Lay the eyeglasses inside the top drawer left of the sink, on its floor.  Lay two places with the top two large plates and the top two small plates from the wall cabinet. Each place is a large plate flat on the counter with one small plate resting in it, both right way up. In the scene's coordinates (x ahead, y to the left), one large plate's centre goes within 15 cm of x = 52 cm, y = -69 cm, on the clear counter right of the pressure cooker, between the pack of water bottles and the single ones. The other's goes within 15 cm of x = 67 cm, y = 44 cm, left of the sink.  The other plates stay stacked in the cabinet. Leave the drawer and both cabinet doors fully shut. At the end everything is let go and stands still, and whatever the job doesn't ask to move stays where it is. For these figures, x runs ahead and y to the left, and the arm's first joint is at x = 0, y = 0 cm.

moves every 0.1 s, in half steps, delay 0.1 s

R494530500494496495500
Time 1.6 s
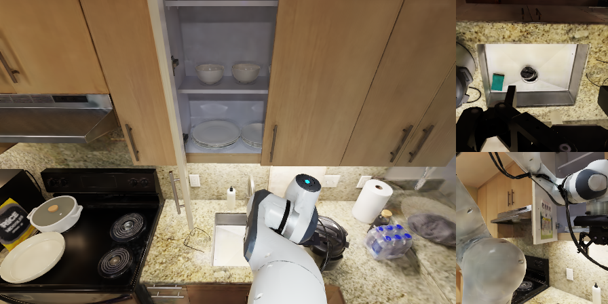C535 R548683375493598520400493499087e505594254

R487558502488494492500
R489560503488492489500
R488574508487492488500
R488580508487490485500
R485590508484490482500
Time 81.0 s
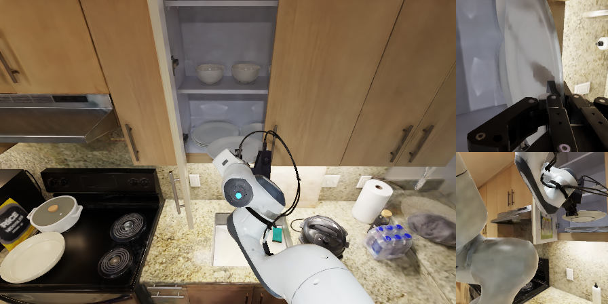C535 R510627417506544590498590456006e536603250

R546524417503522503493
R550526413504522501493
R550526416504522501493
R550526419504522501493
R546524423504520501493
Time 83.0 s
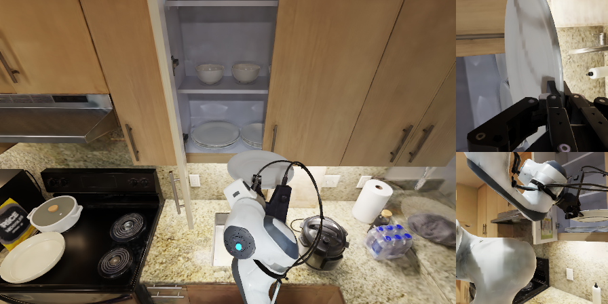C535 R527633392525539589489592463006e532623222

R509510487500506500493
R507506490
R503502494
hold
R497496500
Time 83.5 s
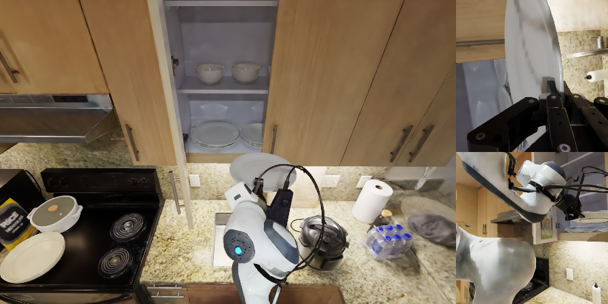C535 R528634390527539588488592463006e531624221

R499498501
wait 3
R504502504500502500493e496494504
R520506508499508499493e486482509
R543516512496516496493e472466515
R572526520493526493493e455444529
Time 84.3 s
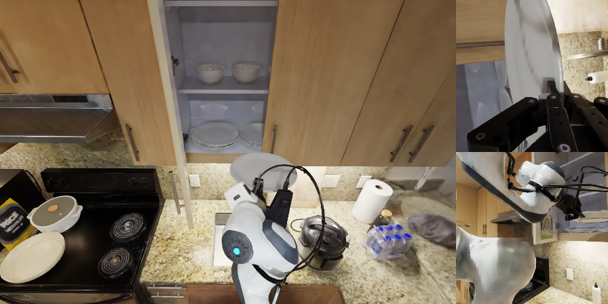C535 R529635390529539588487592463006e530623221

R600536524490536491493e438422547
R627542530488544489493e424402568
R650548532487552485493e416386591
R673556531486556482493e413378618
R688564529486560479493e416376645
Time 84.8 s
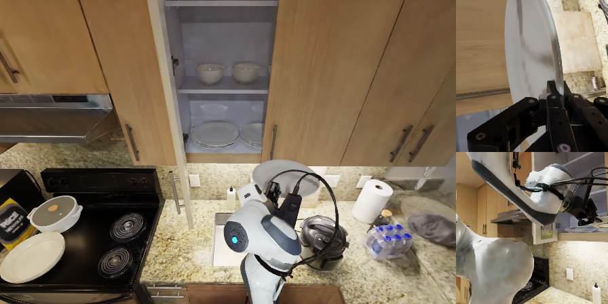C535 R549643391552540576483591463006e520613228

R702572522486560479493e424380672
R713582513488560478493e439388694
R720592506488556478493e460404713
R725606494489554476493e484422727
R726618485491548478493e512444736
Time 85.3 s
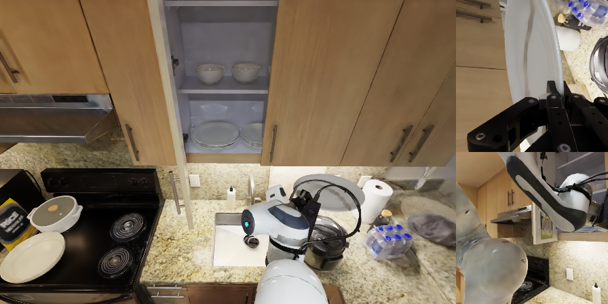C535 R590659388582535545481591464006e508595256

R724634475492544479493e539466736
R716648465494538483493e567490729
R706664453495532487493e593514715
R694676442498526490493e612536695
R678684430500522494493e626554670
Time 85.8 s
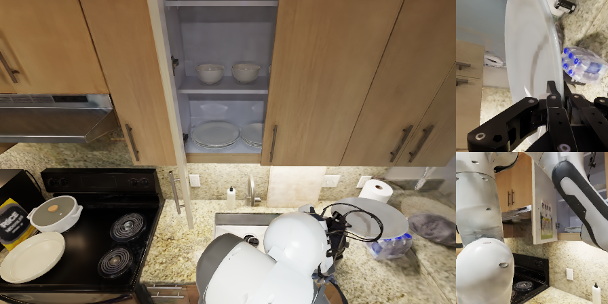C535 R626685379593528524481592466006e516591291

R661688422503520497493e634568644
R639686416506516500493e634578617
R618680416507514501493e630584592
R598668416507512504493e621584570
R579648420509512505493e607580549
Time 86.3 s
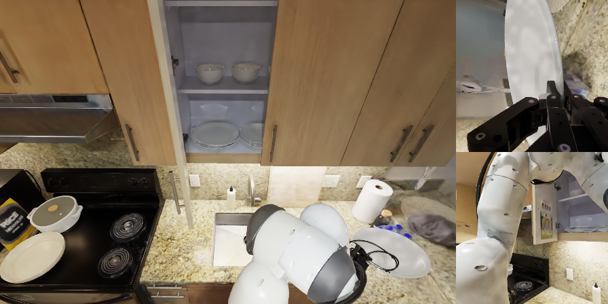C535 R648720364594531517475592471006e536602313

R562624429507510504493e588570532
R547592440507508501493e567556521
R535558453504506498493e546538512
R525526466501504496493e526522505
R520504475498504493493
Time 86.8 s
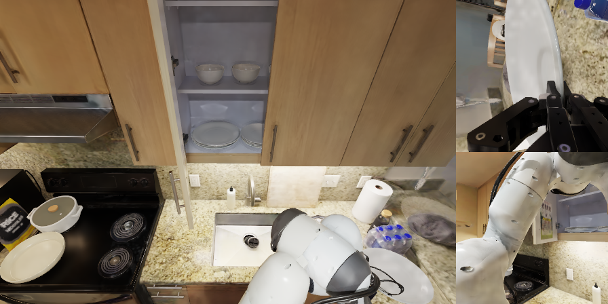C535 R654739357592535516469592477006e549612318

R516494477498504493493
R514492475498504493493
R513494471497504492493
R513494468495504493493
R509496470497504494493
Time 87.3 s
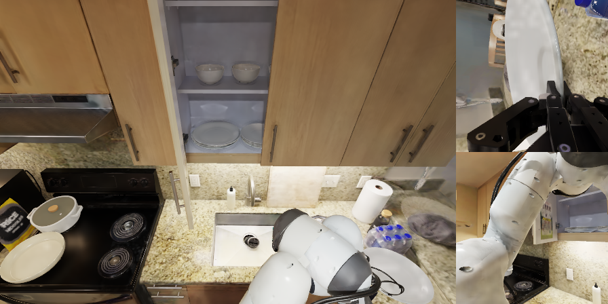C535 R656739357593534517470593478006e550613318

R503498476
R498498485
R497498492
R497498497
R497496500
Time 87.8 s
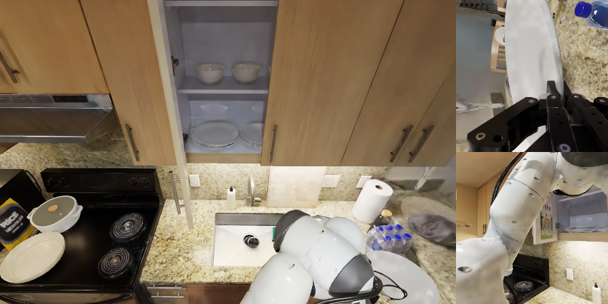C535 R657740353593533515471593478006e551613318

R499496501
R499496501
R499496501
R497496503
R499496501
R499496501
hold
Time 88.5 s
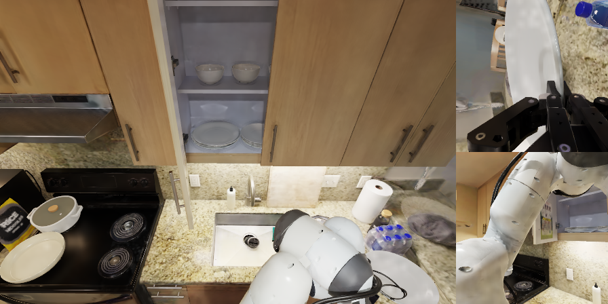C535 R657739354593533515471593477006e551613318

hold
hold
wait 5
R502526515
R504548528500500497493
R509574543
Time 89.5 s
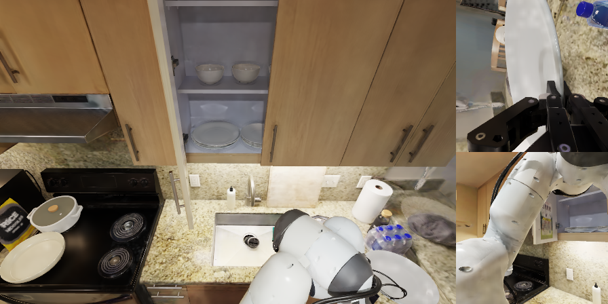C535 R656739354593532515472593477006e551614319

R515596552
R521612560504502498493
R522594547
R527596544506502500493
R529598543508504500493
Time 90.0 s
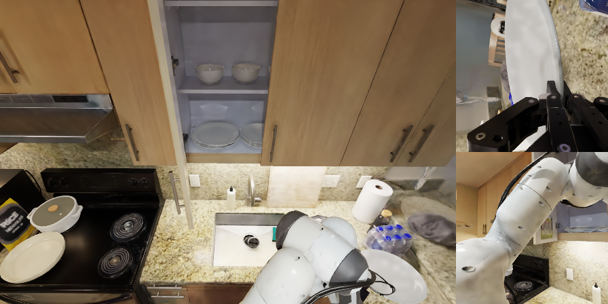C535 R656751361594531516474593475006e555623325

R532604545510504501493e539602546
R526590537510504501493e529588540
R526598537512504505493
R528604534513506507493
R534612534514506508493
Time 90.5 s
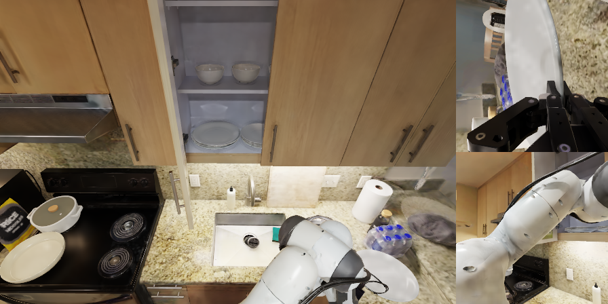C535 R660763368593531518474594477006e560634331

R527600527513506509493
R528610523512506514493
R529616519514506518493
R535626515516508521493
R529608510516508518493e530594503
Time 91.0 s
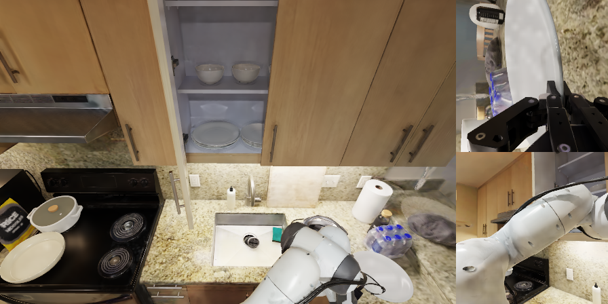C535 R664777372592534518469593481006e564648333

R529614504515506519493e528600499
R527620503514506521493
R527630503515506522493
R523608499512504516493
R518610498511504515493
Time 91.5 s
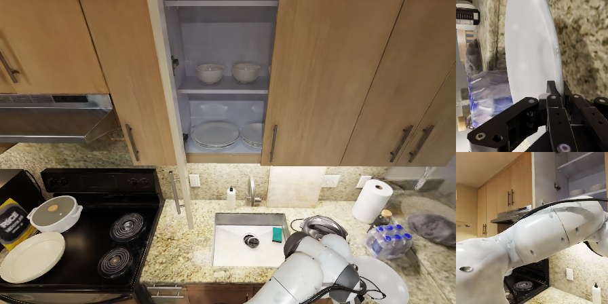C535 R668790373590541518462591486006e568658333

R511612500509502517493
R506598503509502514493e507590495
R503584503509502511493e503578500
R501568501509502508493
R499560501507502507493
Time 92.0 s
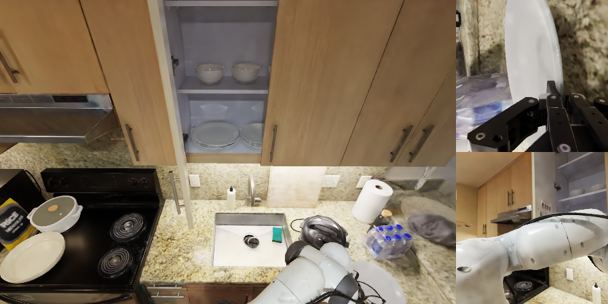C535 R671801373588544518457590487006e570669332

R496554502506502505493
R493554499505502507493
R491550498505502507493
R491546495505502507493
R494538495505502510514
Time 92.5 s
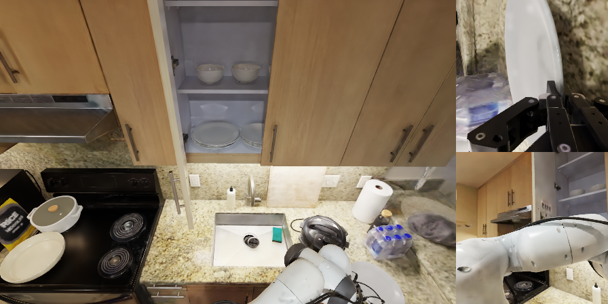C535 R671803374588544519458590487006e570672332

R494532495503504514511
R494532495502504518517e496518504
R484540491501504523508e497518503
R478548488500504527506
R471556487501504528500
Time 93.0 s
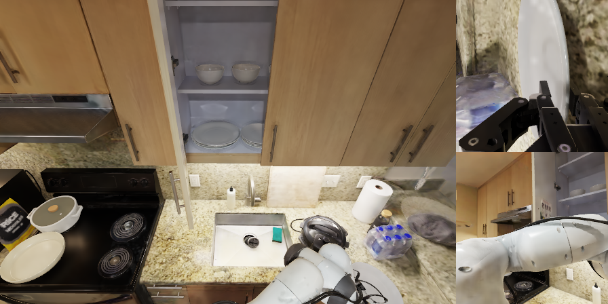C535 R673801375586547519455588487023e570672333

R470556486501504525500
R468554484501504520500
R462554479501506517500
R455556478502506515500
R447558475502506515500
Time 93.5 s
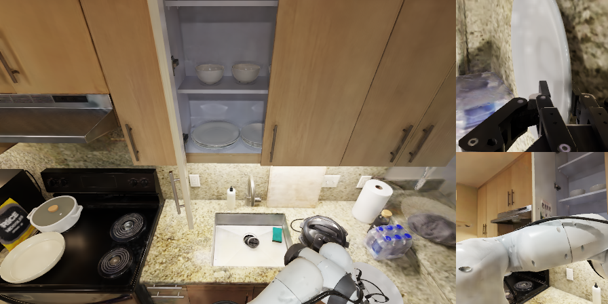C535 R673802375584551519451586486024e569672333

R439558474502506515500
R434554475501506514500
R434550475502506513500e487498518
R429540473503506511500
R427532471503506511500
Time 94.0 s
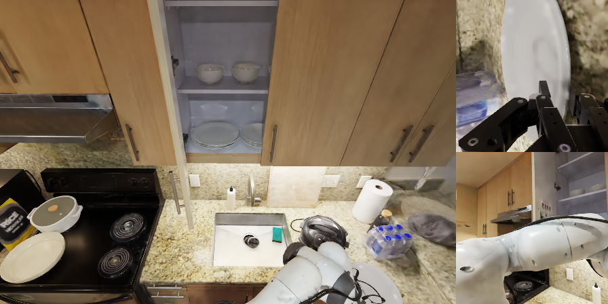C535 R668804374583553519449585486024e568670334

R421500474491504510500
R417470478479500508500
R407434486465498506500
R395414488455496505500
R382406487451496506500
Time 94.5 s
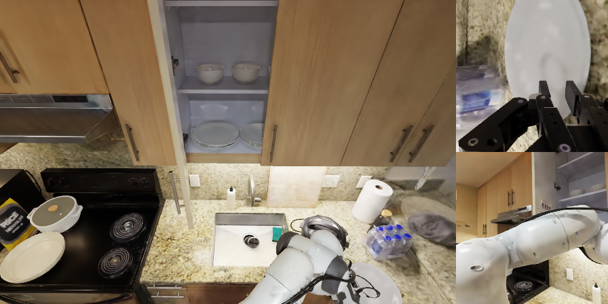C535 R660792376584552514453584474024e560658340

R378406483449496508500
R377408477450496511500
R380408474451496512500
R383410474451494512506
R384408475452494513506
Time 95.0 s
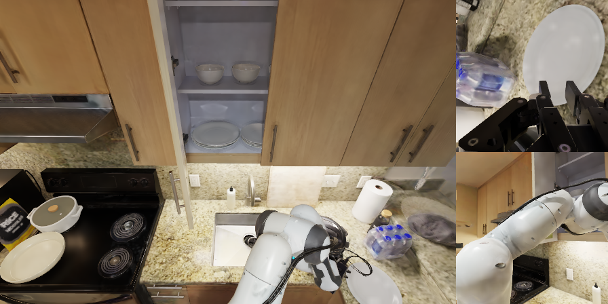C535 R645767380586551502457574448025e543635344

R387408478455492513507
R389404482457492512500
R393402483458492510505
R396400486459492512500
R398398490461490513505
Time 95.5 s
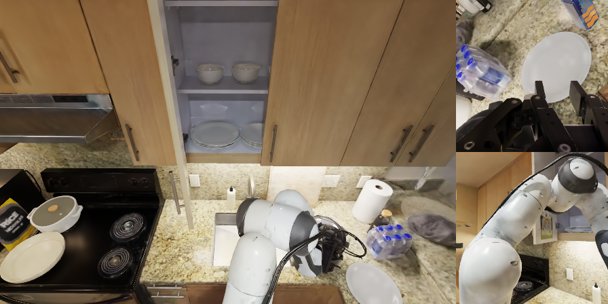C535 R630746381585552493459558430034e530617338

R400396490462490514500
R402394494465488514500
R402392497467488516500
R402392500468486517500
R402392503470486518500
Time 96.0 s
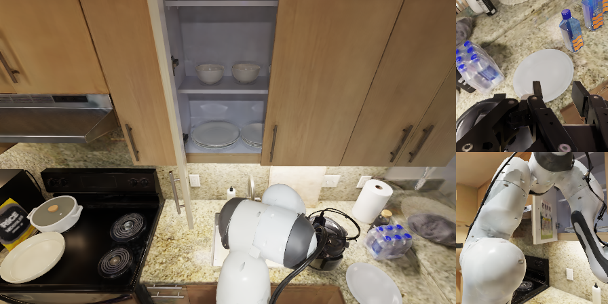C535 R615721381584553486461539416038e519601322

R415408504474486517500
R425422505479488516500
R449460505486490512500
R468490506492494509500
R483512506496496507500
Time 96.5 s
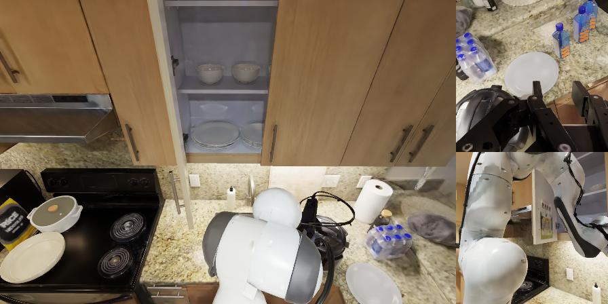C535 R603702381581556484465524410038e514593305

R489522509497498506500
R491522513
R492520514
R494518516
R498516514
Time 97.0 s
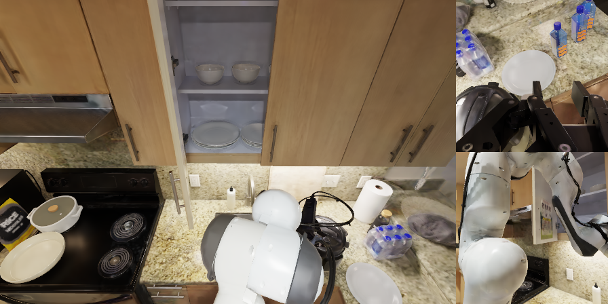C535 R601703380580557483465522409038e513592304

R502512513
R506508511
R509502511
R507500507
R503498506
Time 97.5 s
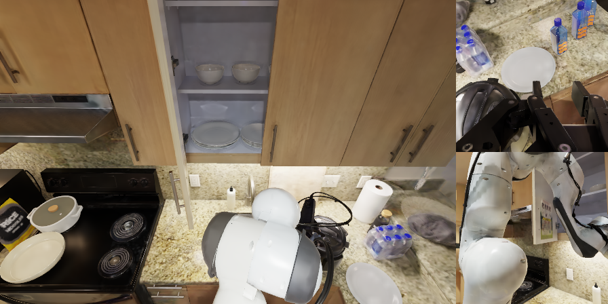C535 R601705382580558484466522409038e514593305

hold
hold
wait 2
R497494503e498498496
R489480517503496500500e495496487
R479454541506490503500e492492473
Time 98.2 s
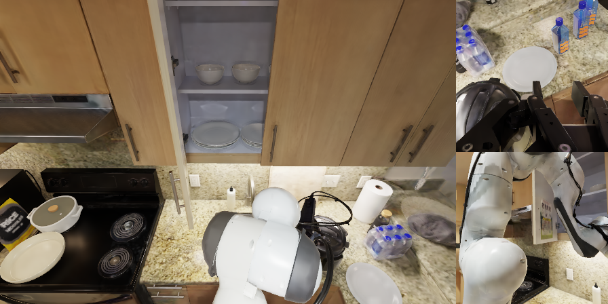C535 R601704383580558484466522409038e513593305

R463426564512484505500e488488457
R444394585517476508500e487484434
R426366598520470510500e492480414
R407348605525464514500e501482398
R387338605526458519500e519486387
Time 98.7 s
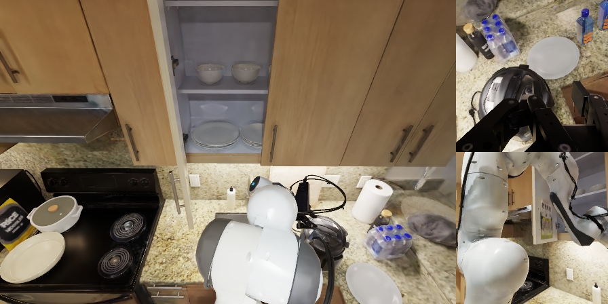C535 R593689399579562500477529407038e512591299

R374336602528452526500e539492384
R365340594530448530500e562502385
R361346584528444534500e586512392
R359358574527440538500e608524406
R358376566524436541500e627536424
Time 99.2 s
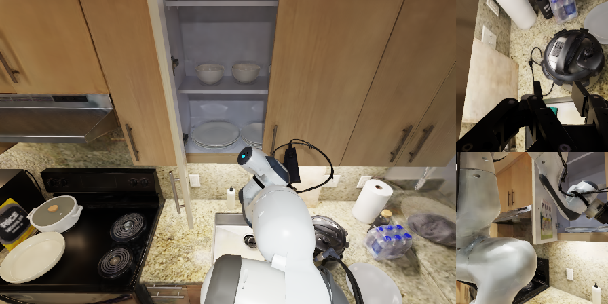C535 R566653423560569539503547412038e521591281

R361400560522434544500e643548447
R365424555519434547500e655560473
R369452554515434549500e658572499
R374476555512434549500e657580524
R378500556509436546500e648586546
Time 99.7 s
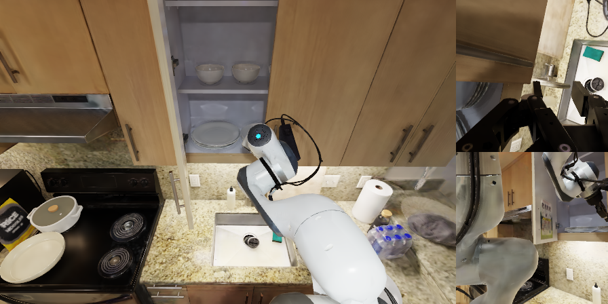C535 R545635434525573564520561423038e540598275

R381520556508438545500e634590564
R385536555505444542500e618590576
R392546550500450538500e600586581
R403548544500458533500e581578577
R415544536498466526500e562566568
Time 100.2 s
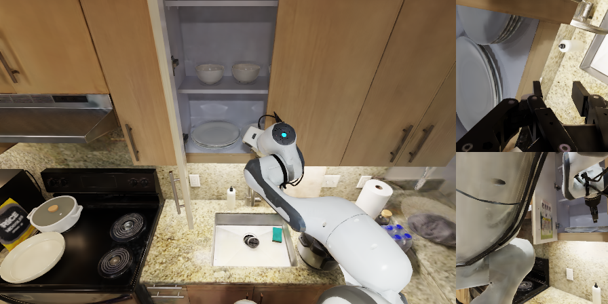C535 R525636444482570569528571435038e560611284

R436536525499474518500e543550553
R454528518499482513500e529534537
R471522511499488507500
R478520509499492504500
R481520509497494503500
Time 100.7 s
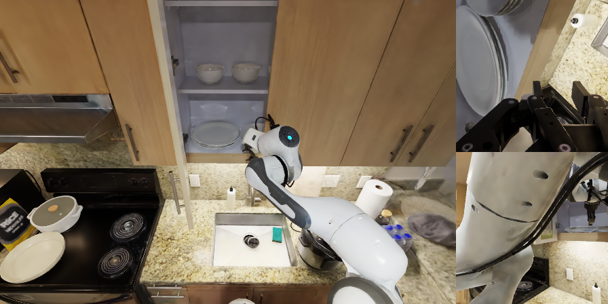C535 R520638446471568568528573438038e566616289

R478520509497494503500
R478522509497494503500
R482520508
R489512506
R497504503
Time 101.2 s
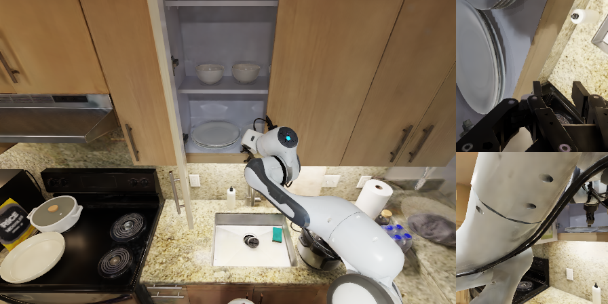C535 R517641447469568566529573438038e566617291

hold
hold
hold
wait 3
R483498522497500497500
R465494547496498496500
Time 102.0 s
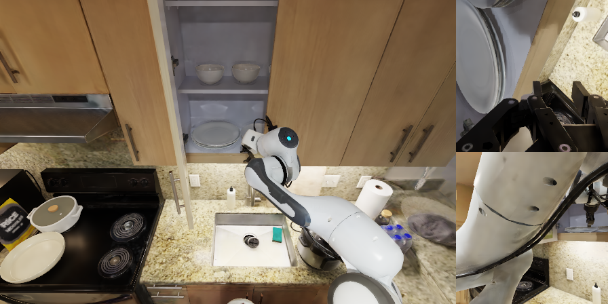C535 R517641447468568566529573439038e566618293

R468494547496500496500
R463494561491500495500
R462492568490500493500
R474492558491502492500
R472490564490500491500
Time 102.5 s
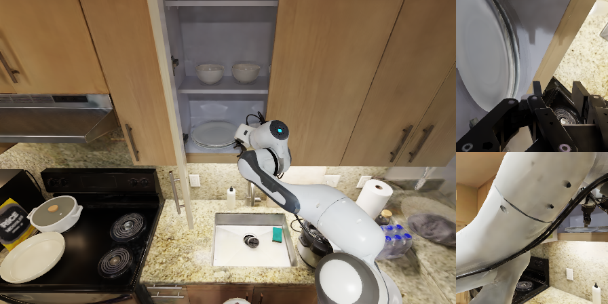C535 R509640456466569564530573438038e563617302

R469488566490500491500
R480490555491502492500
R480492555494502492500
R485496554495504493500
R488500551495504493500
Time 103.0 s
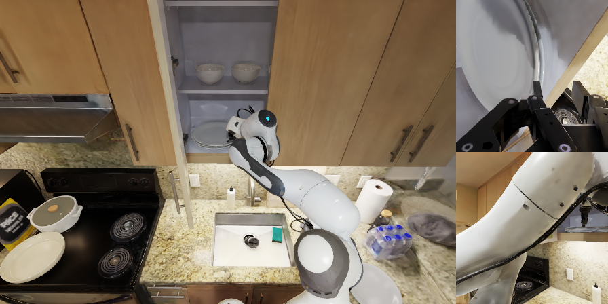C535 R502639467466571561533570437038e557616315

R489504550495504493500
R492508541495504493500
R497510533497504494500
R501512523497504494500
R506514517497504494500
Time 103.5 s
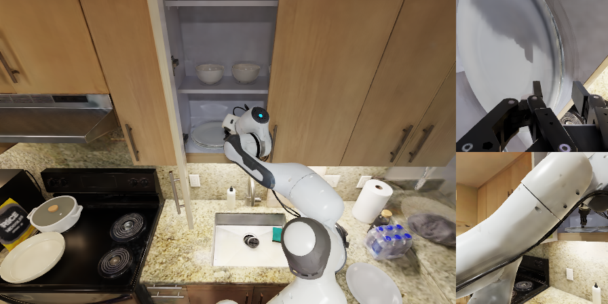C535 R497641475466572561533569436038e552618323

R509516511497504494500
R509518508500504494500
R509518505500504494500
R507520504
R507522504
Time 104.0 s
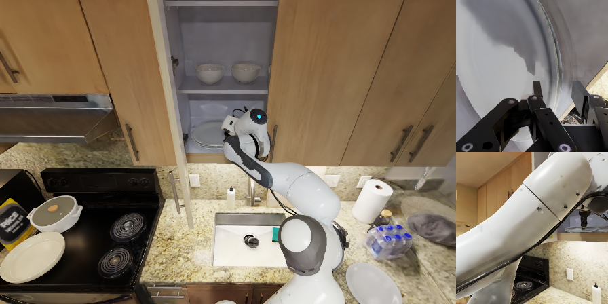C535 R498645477467573560533568435038e551618325

R506524503
R504524501
R504522498
R507516493
R511514485
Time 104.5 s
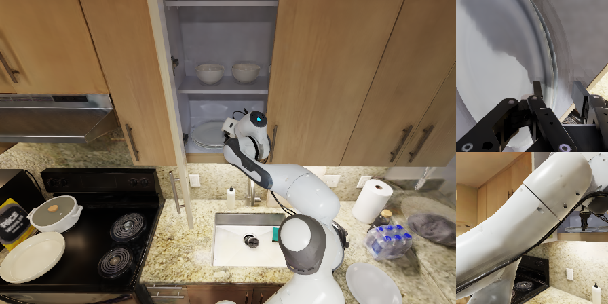C535 R498647477467573560533569435038e551619325

R512514487
R515514481
R517514475
R519514474
R519514474
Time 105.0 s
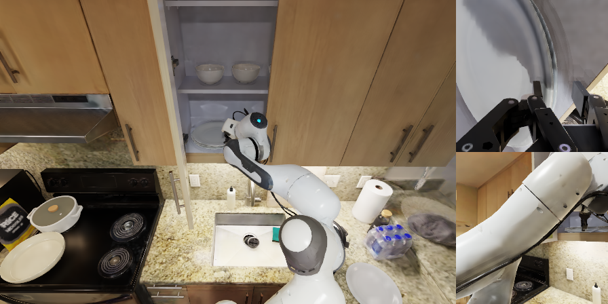C535 R498647477467572561533569436038e552619324

R516514477497502494500
R513514480497502494500
R512514481497502494500
R512516481497502494500
R512516481497502494500
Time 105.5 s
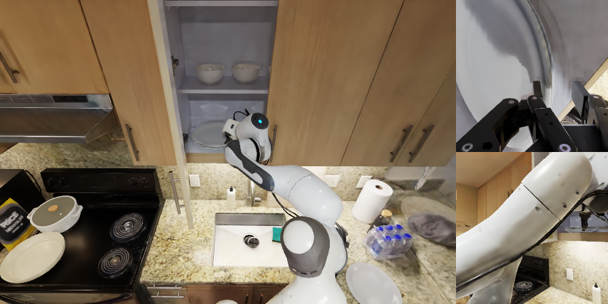C535 R499647476467572561533570436038e553618323

R509516484496502496500
R507514490
R504514493
R503514497
R503514497
